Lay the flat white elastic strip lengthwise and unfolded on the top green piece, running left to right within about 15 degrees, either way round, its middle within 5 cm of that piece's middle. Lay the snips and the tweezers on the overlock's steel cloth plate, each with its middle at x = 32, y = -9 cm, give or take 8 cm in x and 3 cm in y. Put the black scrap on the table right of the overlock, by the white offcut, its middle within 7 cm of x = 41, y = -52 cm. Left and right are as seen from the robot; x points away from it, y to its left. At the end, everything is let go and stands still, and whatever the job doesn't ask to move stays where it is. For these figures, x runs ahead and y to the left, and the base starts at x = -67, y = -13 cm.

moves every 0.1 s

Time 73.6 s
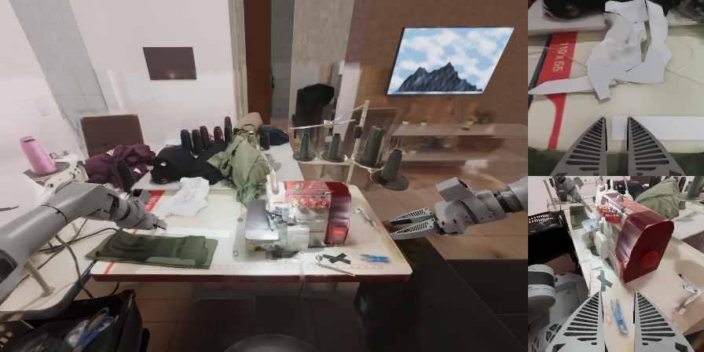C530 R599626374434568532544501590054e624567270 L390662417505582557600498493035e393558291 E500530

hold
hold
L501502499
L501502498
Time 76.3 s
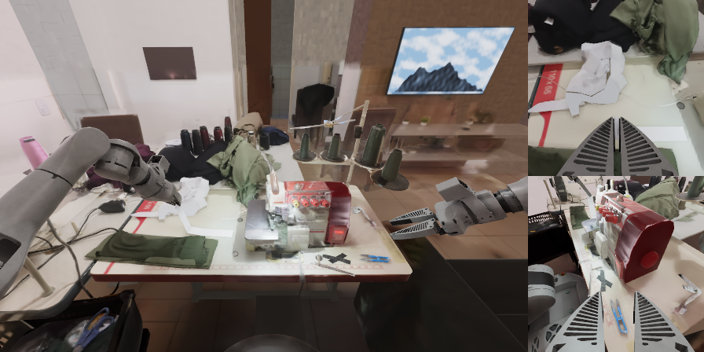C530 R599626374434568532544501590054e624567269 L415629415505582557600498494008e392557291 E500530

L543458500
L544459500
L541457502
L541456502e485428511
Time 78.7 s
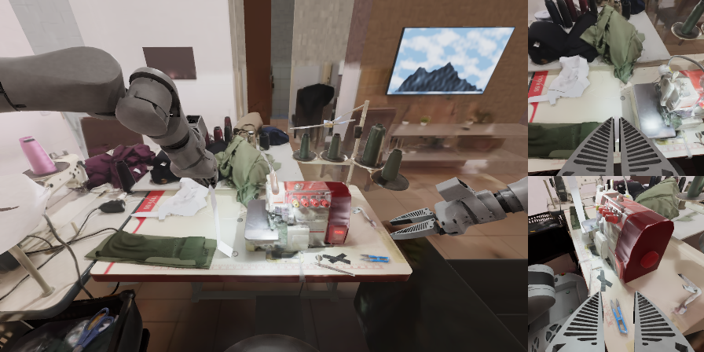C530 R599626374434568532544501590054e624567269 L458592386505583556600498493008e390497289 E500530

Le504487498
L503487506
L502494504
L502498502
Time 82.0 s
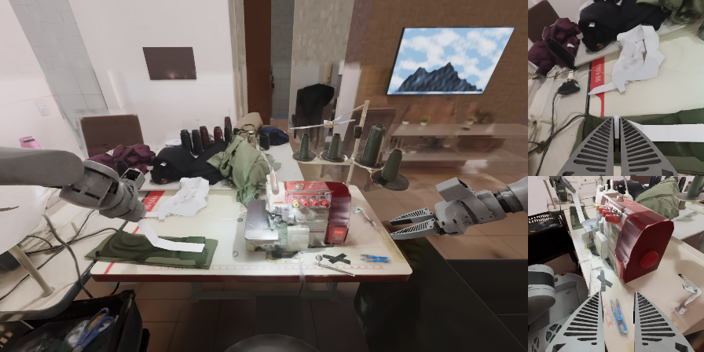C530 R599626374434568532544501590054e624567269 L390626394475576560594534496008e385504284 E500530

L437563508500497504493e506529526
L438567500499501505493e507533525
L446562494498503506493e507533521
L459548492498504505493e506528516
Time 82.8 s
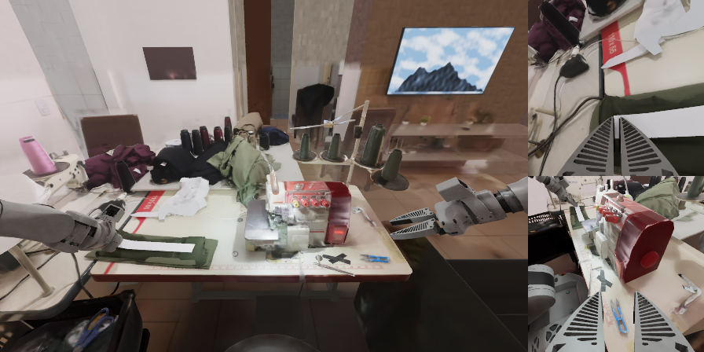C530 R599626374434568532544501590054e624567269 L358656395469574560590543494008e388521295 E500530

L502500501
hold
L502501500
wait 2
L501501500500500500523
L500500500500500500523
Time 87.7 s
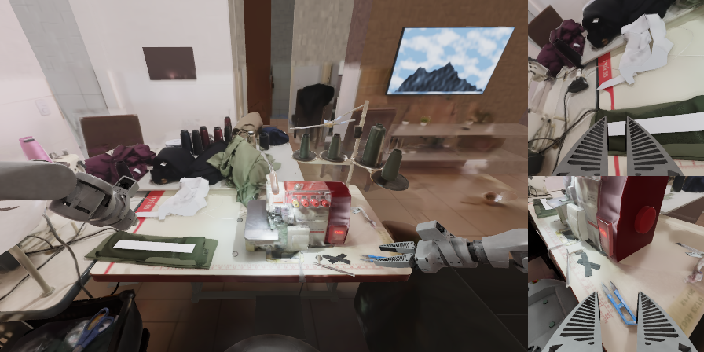C530 R596658376441565548564501577065e620579259 L382627389469574560590543494029e382509278 E500530

R496504501
R496504501
R496504502
R496504503
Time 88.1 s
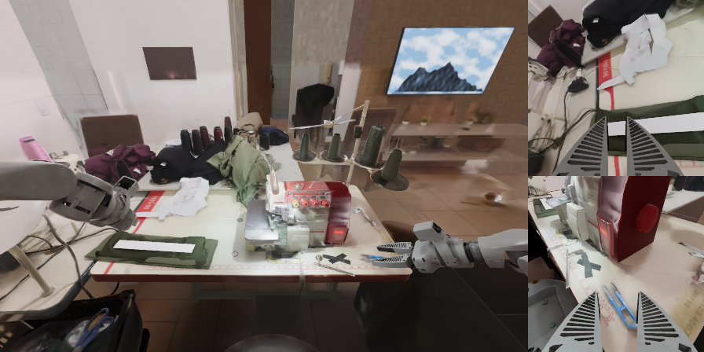C530 R594659377441565547563501577065e619579260 L382627389469574560590543494029e382509278 E500530

R497504503500500500500
R498503503
R500504502
R501505501
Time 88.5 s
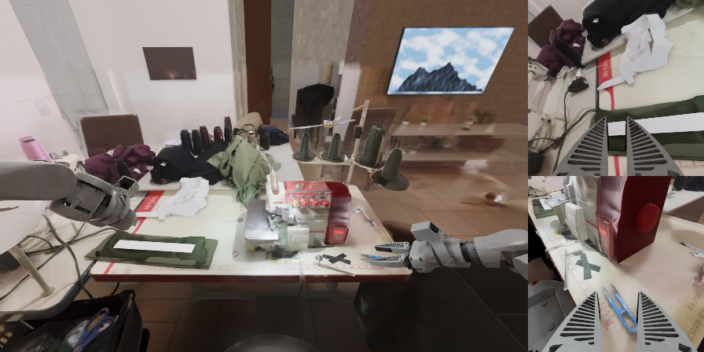C530 R593659378441565548564502577065e618580260 L382627389469574560590543494029e382509278 E500530

R500505500
R500505500
R500505500
R500503500
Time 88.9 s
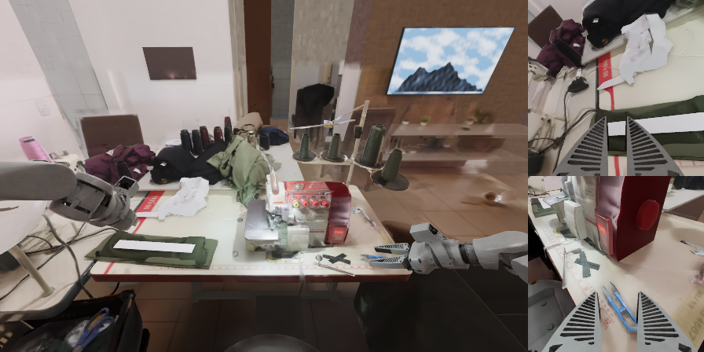C530 R593661378441565548564502577065e617581261 L382627389469574560590543494029e382509278 E500530

R500503499
R500503499
R500504499
R500504500
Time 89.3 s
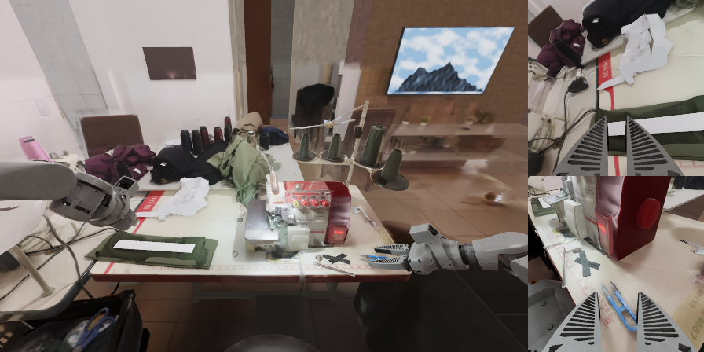C530 R593662378441565548564502577065e617581261 L382627389469574560590543494029e382509278 E500530

R500503500
R500503500
R500503499
R500500500
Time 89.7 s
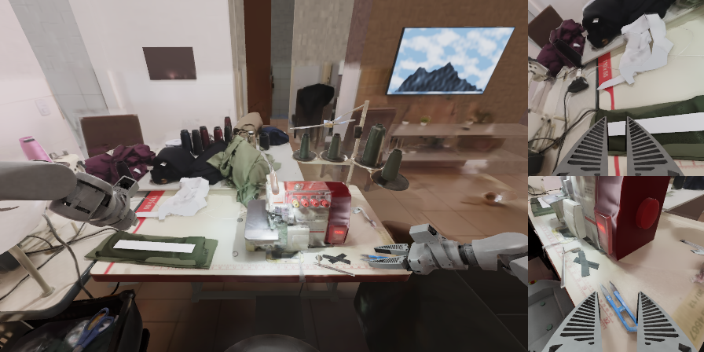C530 R593662378441565548564501577065e617582261 L382627389469574560590543494029e382509278 E500530

R500500500500500500500
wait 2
R500500500500500500460
R500500500500500500460
R500501499500500500460
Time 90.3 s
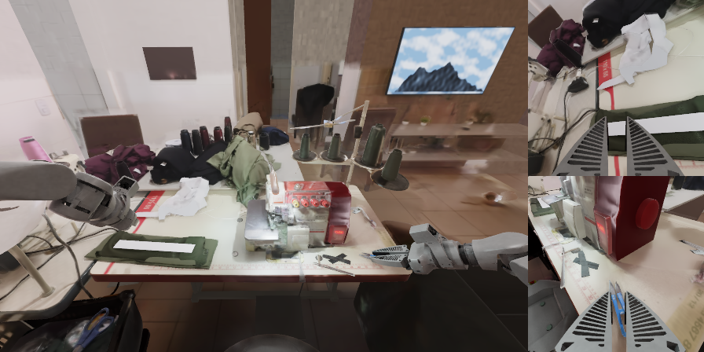C530 R593662378441565548564501577019e617582261 L382627389469574560590543494029e382509278 E500530

R500501499500500500479
R500501500500500500485
R500501500500500500486
R500500500500500500486
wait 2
R497491499500501500490
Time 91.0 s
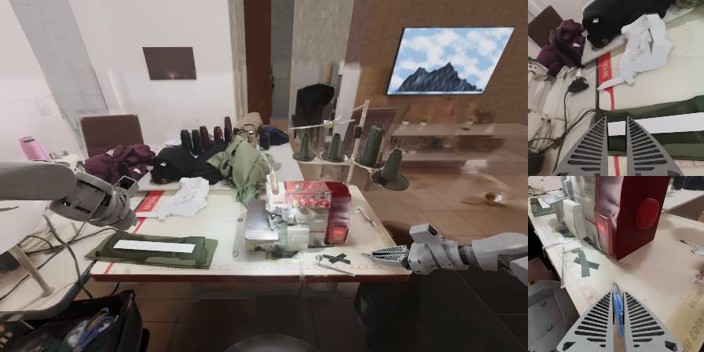C530 R593661378441564549564501577016e617581260 L382627389469574560590543494029e382509278 E500530

R493481499500503500490
R479475495501508500490
R465476489501512500490
R454484477498513500490
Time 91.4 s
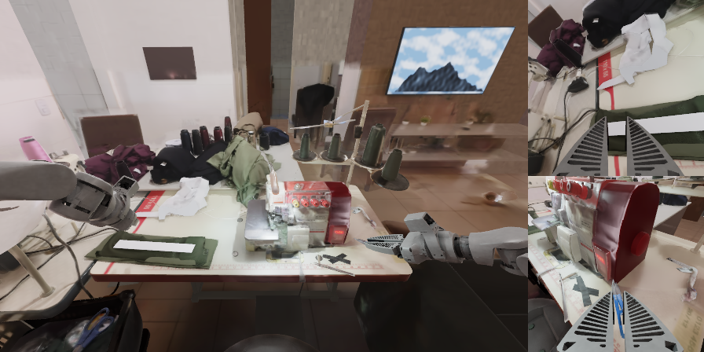C530 R585647382449561561576498565015e623574248 L382627389469574560590543494029e382509278 E500530

R452488475498514501490
R450488475498514501490e494505464
R450484478499515502490e487517470
R450477483501515503490
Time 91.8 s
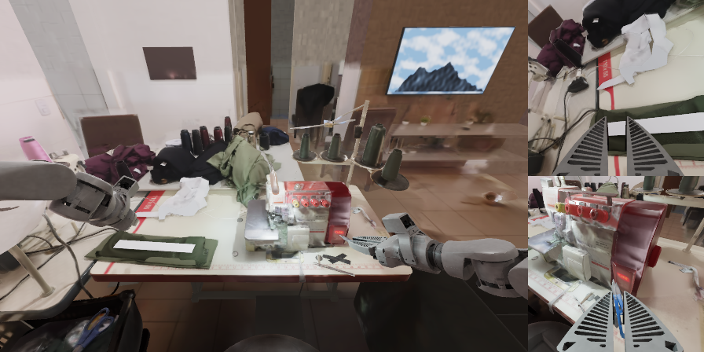C530 R567639376464560571589499546015e622576235 L382627389469574560590543494029e382509278 E500530

R452473487501515502490
R452470490502516502490
R452465494503515502490
R454462497504515502490
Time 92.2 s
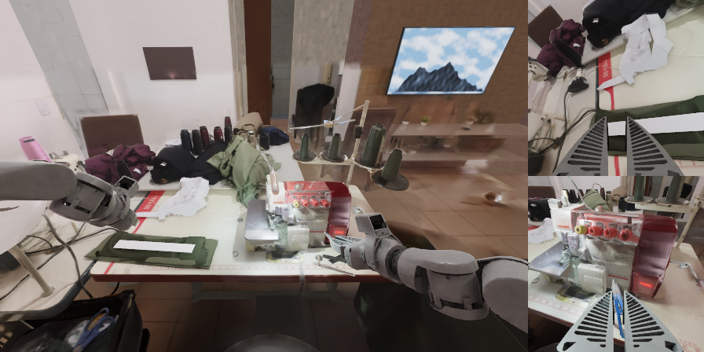C530 R551632371479560577596500527015e613586234 L382627389469574560590543494029e382509278 E500530

R457460499505514501490
R464464502505511502490
R472470504504508502490e419540507
R485483503502504502490e437528499
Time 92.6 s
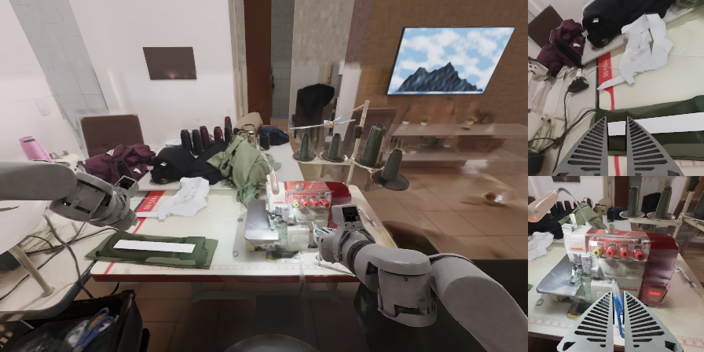C530 R537620370492556582599499510015e591602240 L382627389469574560590543494029e382509278 E500530

R491492500500502503490e468512498
R499496502
R500497502
R500498501
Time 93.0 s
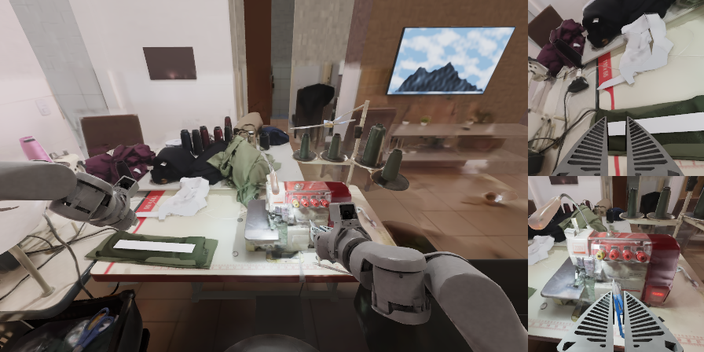C530 R536619370492556583600501509015e583605240 L382627389469574560590543494029e382509278 E500530

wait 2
R497500501e498500500
R490505503e489503500
R479512505499499500490e476506500
R466516506499498501490e464508501
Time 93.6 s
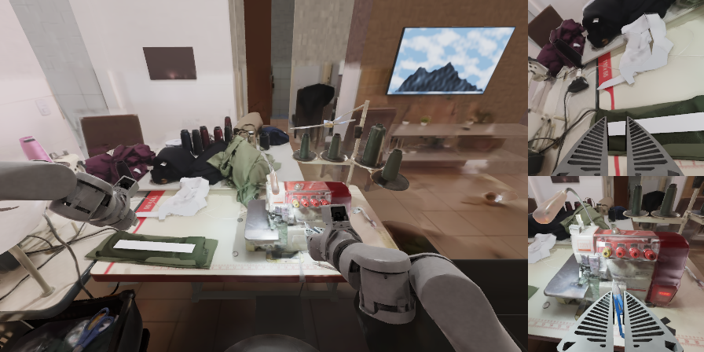C530 R532621371492556582600501509015e579606240 L382627389469574560590543494029e382509278 E500530

R454515506499497502490e456507501
R443513504498496502490e450505503
R437507503499495501490e447501505
R434499502500494500490e448498505
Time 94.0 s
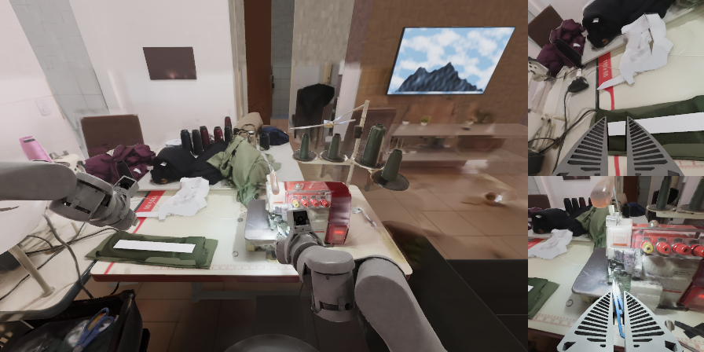C530 R508627373487557581599501516015e558608241 L382627389469574560590543494029e382509278 E500530

R436493500500493500490e452495506
R443489500500494500490e459493506
R456488499501496500490e468493504
R472491500e481495502
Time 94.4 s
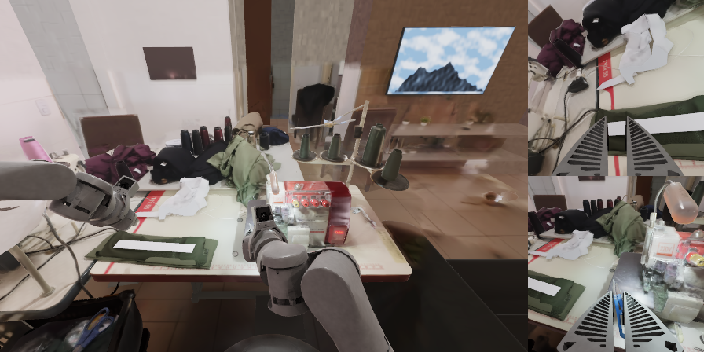C530 R488623372481557580597500523015e544606243 L382627389469574560590543494029e382509278 E500530

R488496500e492498501
R498499501
hold
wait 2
R501502505e500500504
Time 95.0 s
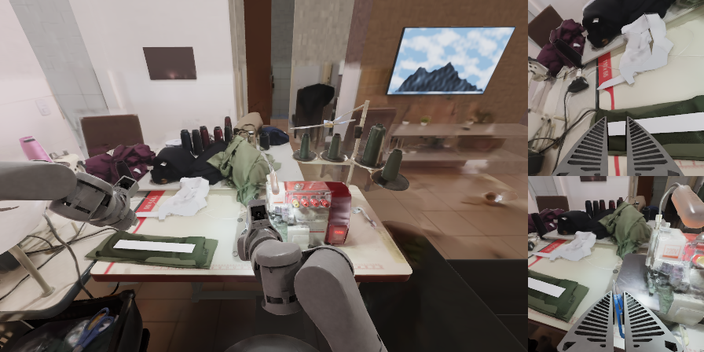C530 R486623372481557580597501523015e542605244 L382627389469574560590543494029e382509278 E500530

R499506517500502500490e497499513
R497510533499504500490e492497525
R497513546499507500490e488495536
R498512553499508500490e487492541
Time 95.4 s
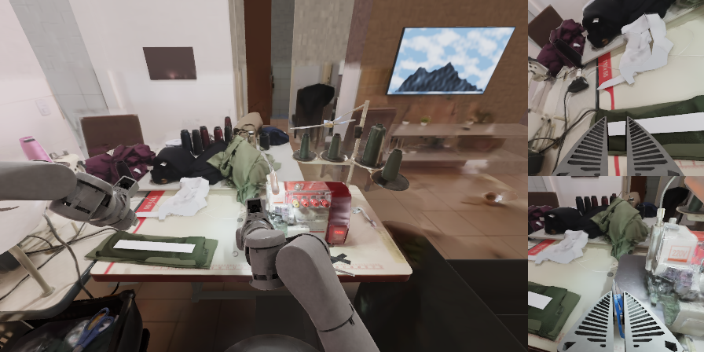C530 R485628386487558580599500516015e539603253 L382627389469574560590543494029e382509278 E500530

R499512555499509501490e486489543
R500509552499509501490e486486541
R502507545499508500490e487485536
R502504535500507500490e490487528
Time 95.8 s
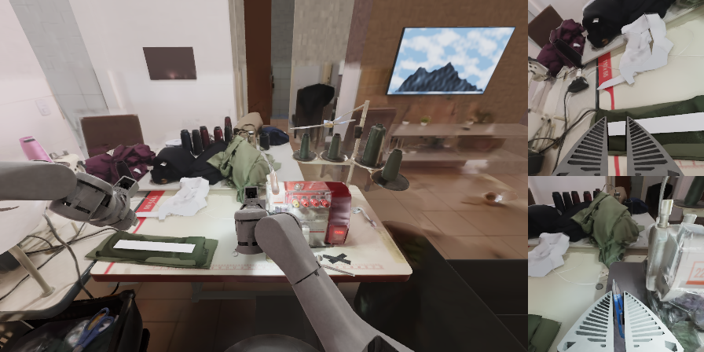C530 R487633405497560580600500504015e534599268 L382627389469574560590543494029e382509278 E500530

R500501522500504501490e494491518
R499499509e497496508
R499499503
hold
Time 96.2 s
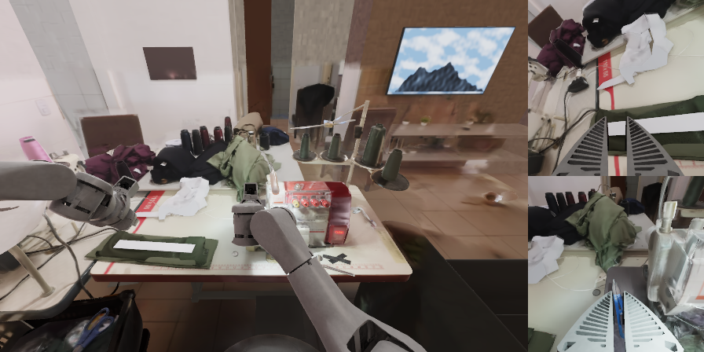C530 R487633409499560580600500502015e532597272 L382627389469574560590543494029e382509278 E500530

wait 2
R499502502498502501490
R499503503496504501490
R499502503496504501490
R498501502497502501490
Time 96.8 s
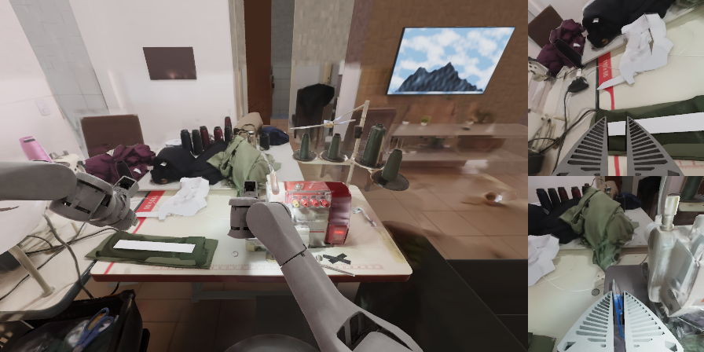C530 R487634410501563578600501497015e528594274 L382627389469574560590543494029e382509278 E500530

R499502502e488493500
R500503503499501499490e488493499
R497505501
R499505503498501500490
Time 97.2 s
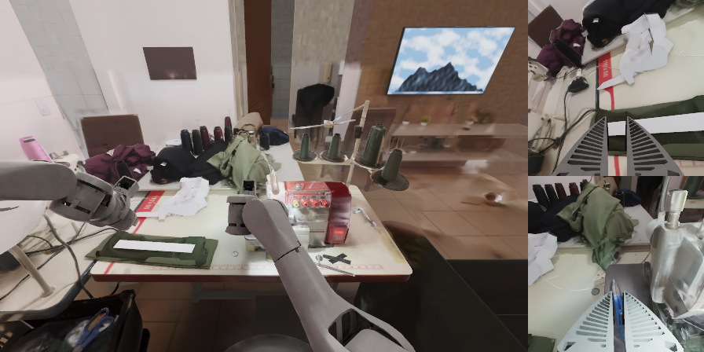C530 R486636411502565576600501496015e525592274 L382627389469574560590543494029e382509278 E500530

R501502506
R501501505
R501502505499501500490
R501501504
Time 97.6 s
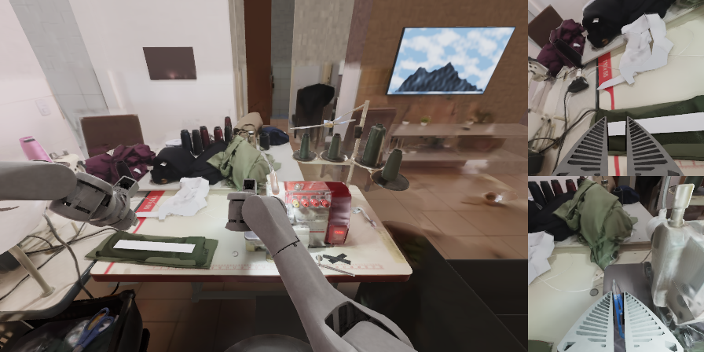C530 R486636413503566575600501495015e524590276 L382627389469574560590543494029e382509278 E500530

R500500502
R501502501
R501503500
R501502500
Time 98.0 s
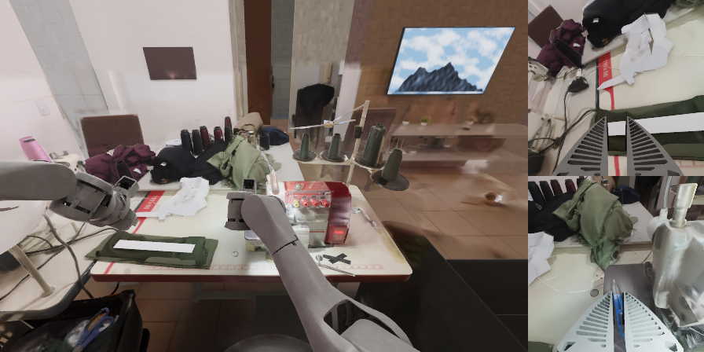C530 R486637413503566575600501495015e524590276 L382627389469574560590543494029e382509278 E500530

R501502500
R501502500
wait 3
R501501500500500500514
R500501499500500500513
R500501499500500500511
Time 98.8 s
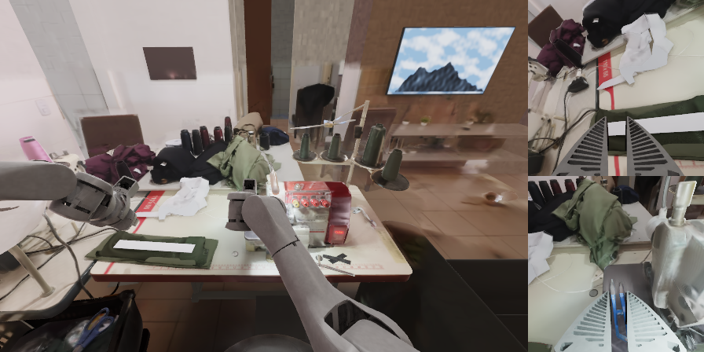C530 R487637413503566575600501495025e524590276 L382627389469574560590543494029e382509278 E500530

hold
hold
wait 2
R500491493501498500500
R500482486502497500500
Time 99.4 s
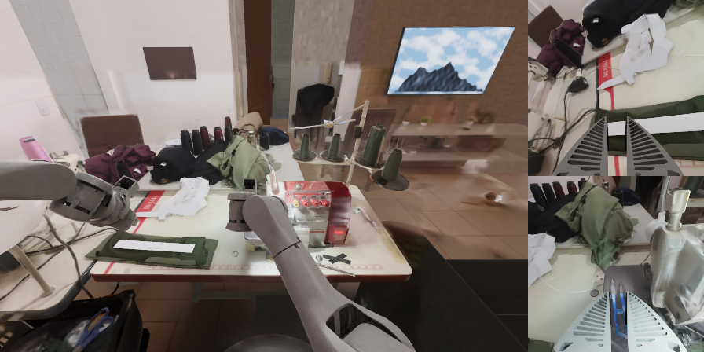C530 R487635412502565576600501496026e525591275 L382627389469574560590543494029e382509278 E500530

R502479475504492501500
R504480468506486501500
R507482465507484500500
R509482464508484500500
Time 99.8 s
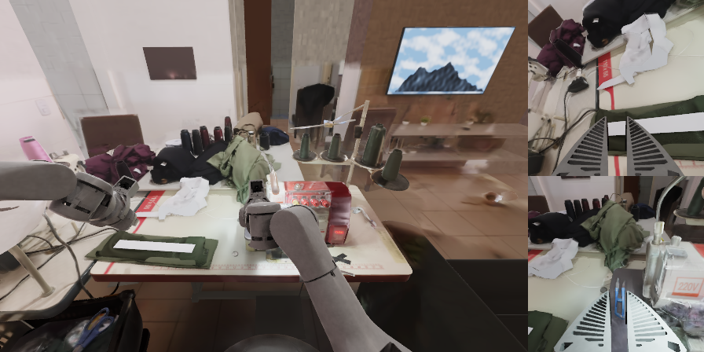C530 R487624399486557581599502515026e538601265 L382627389469574560590543494029e382509278 E500530

R508481464508484501500
R508482465507484500500e552516478
R507486473506488499500e543509485
R507490480504492500500
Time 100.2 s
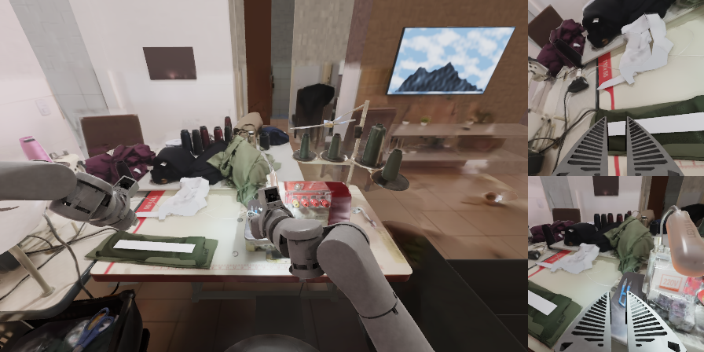C530 R489617387469549582594501535026e556607257 L382627389469574560590543494029e382509278 E500530

R503495489502495500500
R502498497
hold
hold
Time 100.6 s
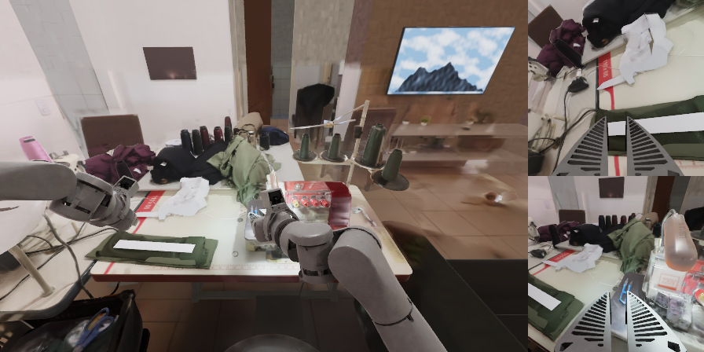C530 R489616385467548581593500537026e560608256 L382627389469574560590543494029e382509278 E500530

hold
R498500500e502500501
R495502500500496501500e510500502
R491506499501492500500e520499505
R490510497501488499500e531498507
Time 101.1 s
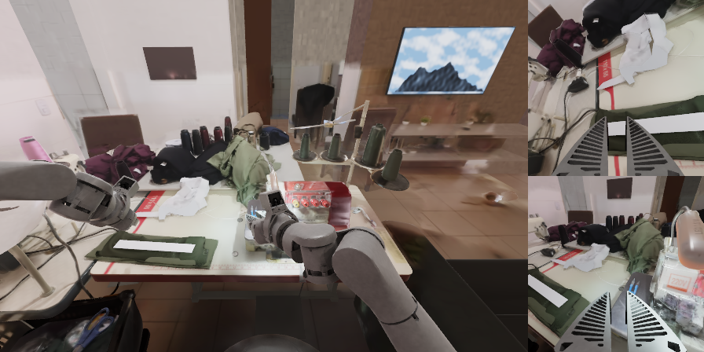C530 R486618383460548578589501545026e566607257 L382627389469574560590543494029e382509278 E500530

R489514493501485499500e539495509
R492517490501483498500e546492510
R496519486500481497500e549487511
R502520482499480497500e551483512
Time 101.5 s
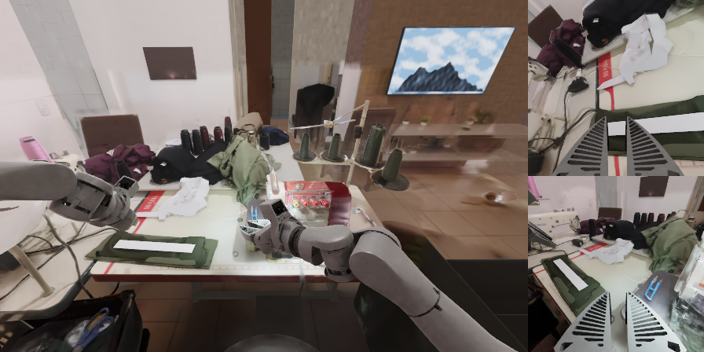C530 R481624376441548565574500567026e583603261 L382627389469574560590543494029e382509278 E500530

R509519479499480496500e552478510
R516519477499481495500e550474509
R522516475498482495500e546472508
R526514475497484495500e541471506
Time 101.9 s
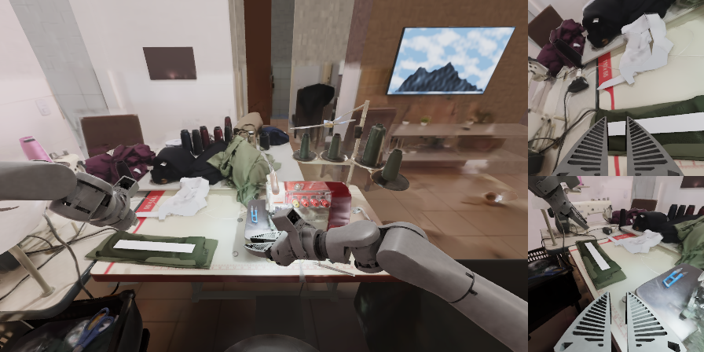C530 R485631366429552547555499584026e601595264 L382627389469574560590543494029e382509278 E500530

R528511478497486495500e535472505
R526508481497488496500e528475503
R522505486498492497500e520480502
R514503493499495498500e512488501
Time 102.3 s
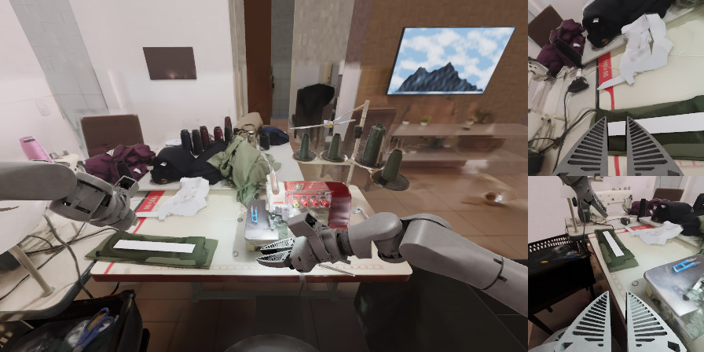C530 R495634356425558531538501592026e612585265 L382627389469574560590543494029e382509278 E500530

R506501498e505495501
R503500502
R501500502
R501500502
R501500502
R501500502
hold
R500501502e500500501
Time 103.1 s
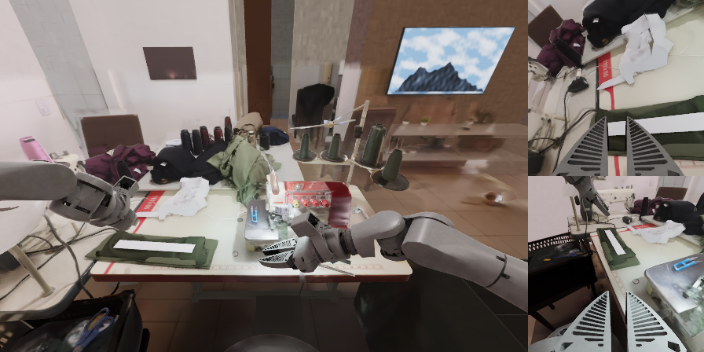C530 R496634355424558530537501593026e613584265 L382627389469574560590543494029e382509278 E500530

R501505504499499500500e500499504
R503510509498498501500e500497509
R506514514498497501500e500494514
R512517519498496501500e501491518
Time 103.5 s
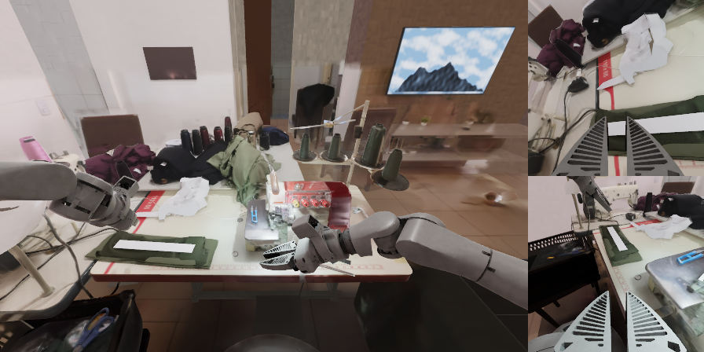C530 R496639356423559525534505594026e613583268 L382627389469574560590543494029e382509278 E500530

R520519523499496500500e501489521
R530520528499496499500e502486523
R540521529500495497500e502484525
R550518533501496496500e503481525
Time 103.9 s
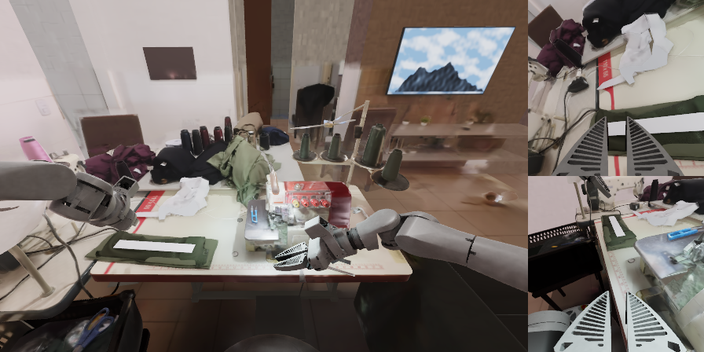C530 R509652363422561515526509596026e614577278 L382627389469574560590543494030e382509278 E500530

R560516532501496494500e504479524
R569511532502496493500e504477522
R575505530503496492500e505477520
R578500527504497491500e505477516
